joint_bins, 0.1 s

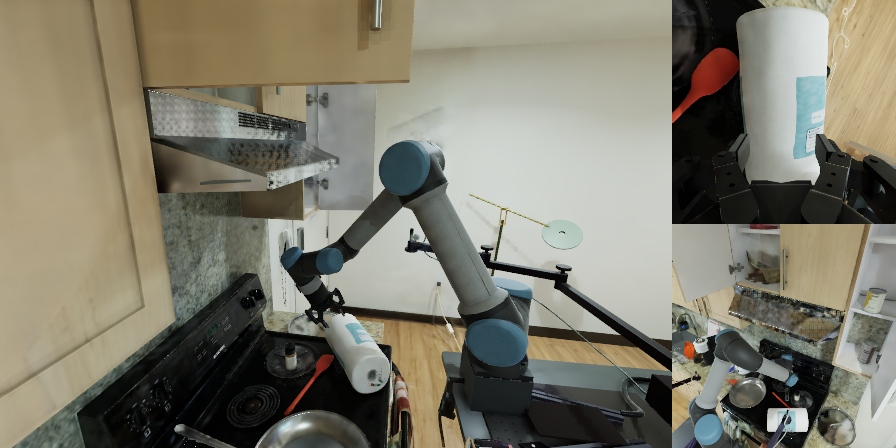R joints -204 -58 107 -120 -114 41, 477 -170 285, -43 -25 -87, -76 -42 50, 59. Camera 323 803 885, 14 -96 -25, -99 -15 0

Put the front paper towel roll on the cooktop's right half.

128 129 128 128 128 128 175
